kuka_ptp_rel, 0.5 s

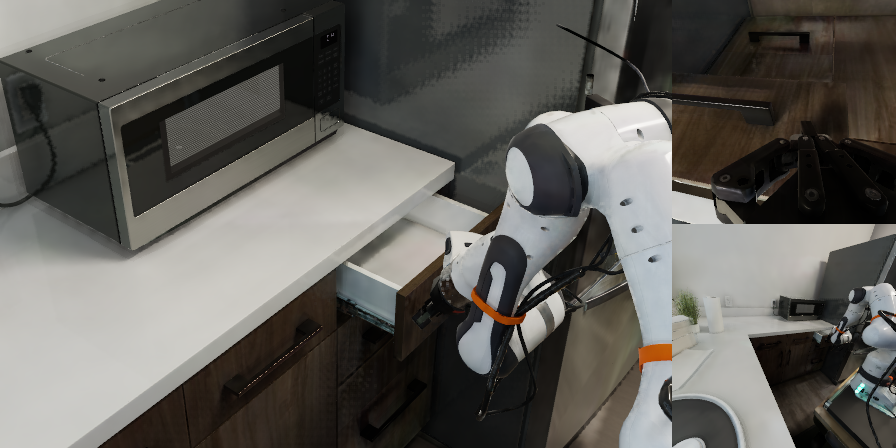R joints -39 45 -8 -123 -25 209 -4, 504 -428 -102, 50 -34 -80, 29 93 -21, 0. Camera 65 723 909, 39 -73 -56, -88 -47 0

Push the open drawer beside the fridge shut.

PTP_REL {A1 0.21, A2 5.78, A3 2.00, A4 10.64, A5 -0.32, A6 -1.44, A7 -0.88}
GRIP(0.5)
